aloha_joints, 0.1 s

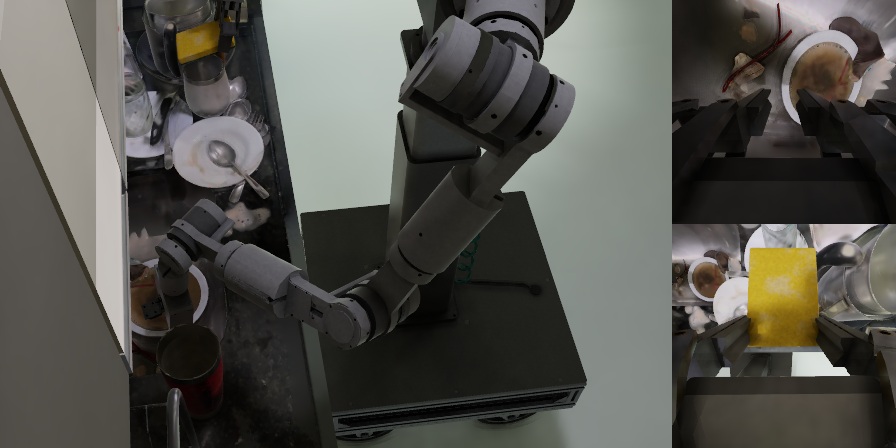R joints 133 -89 -108 -114 18 135 47, 436 -194 370, 26 2 -97, 4 -100 -1, 64. L joints 61 84 -54 -63 -32 62 -58, 573 251 88, 14 -25 -96, 23 -93 28, 29. Torso joints 167. Base. Camera 373 1048 1429, -7 -59 -81, -99 12 0
[1.073, 1.465, -0.946, -1.096, -0.552, 1.079, -1.018, 0.39, 2.317, -1.555, -1.883, -1.983, 0.316, 2.360, 0.817, 0.87, 0.167, 0.000, 0.000, 0.000]

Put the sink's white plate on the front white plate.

[1.081, 1.473, -0.959, -1.092, -0.547, 1.068, -1.047, 0.41, 2.317, -1.555, -1.883, -1.983, 0.316, 2.360, 0.817, 0.81, 0.167, 0.000, 0.000, 0.000]
